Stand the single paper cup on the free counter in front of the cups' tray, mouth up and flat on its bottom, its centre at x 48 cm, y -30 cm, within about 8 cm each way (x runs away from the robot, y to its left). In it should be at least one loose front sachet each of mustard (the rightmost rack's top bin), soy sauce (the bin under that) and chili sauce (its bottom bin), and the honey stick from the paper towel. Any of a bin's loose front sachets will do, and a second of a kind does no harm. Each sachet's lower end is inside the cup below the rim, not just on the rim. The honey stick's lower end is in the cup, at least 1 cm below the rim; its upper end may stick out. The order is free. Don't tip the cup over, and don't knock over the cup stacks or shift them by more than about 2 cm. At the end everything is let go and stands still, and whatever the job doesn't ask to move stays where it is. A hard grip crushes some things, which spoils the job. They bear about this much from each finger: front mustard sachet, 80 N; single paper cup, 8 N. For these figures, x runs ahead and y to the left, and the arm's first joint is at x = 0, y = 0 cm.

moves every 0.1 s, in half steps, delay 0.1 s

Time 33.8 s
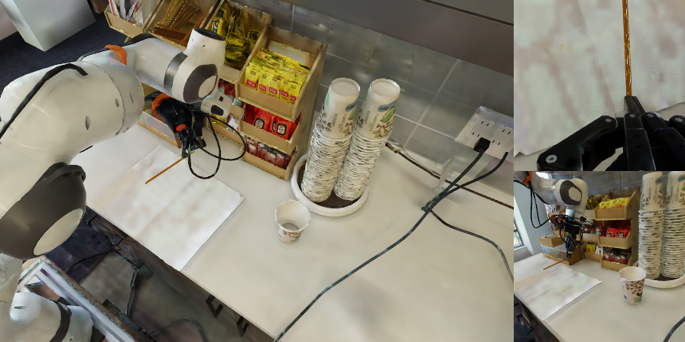C555 R455680388475595480443502582001e419578302

R596414432513514457499
R598414431513516457499
R600414433515516457499
R604416431515516457499
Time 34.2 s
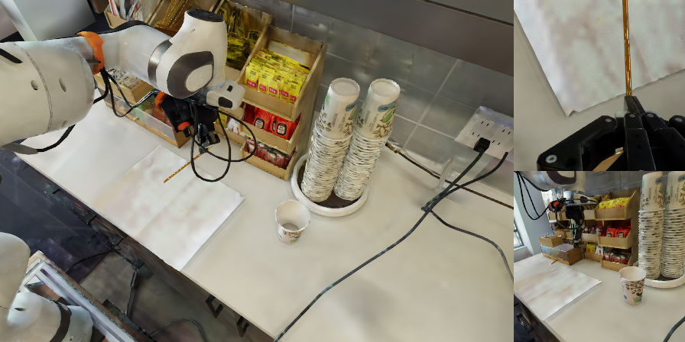C555 R470665380491599489451505587001e404570297

R609416430513516457499
R600430433512514461499
R591444440510512465499
R583456447510512469499
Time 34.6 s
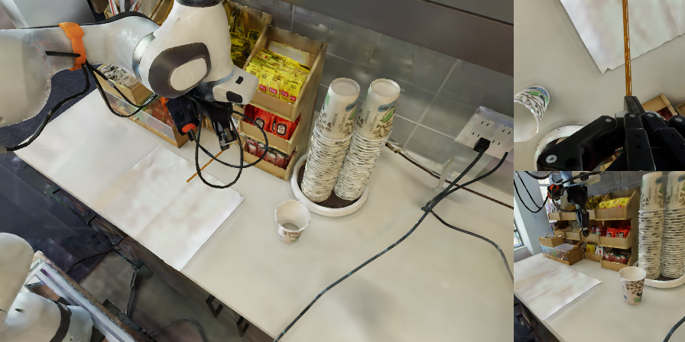C555 R486652372508600496459507591001e391567296

R559476462507508477499
R561484463509508477499
R567486461509508477499
R580484455509510475499e487498490
